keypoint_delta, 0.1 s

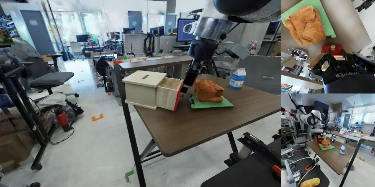R 161 179 393, -21 97 11, -43 1 -90, 48. Camera 268, -2 45 89, 100 4 0

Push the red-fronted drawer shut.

R477520516476490518471490510
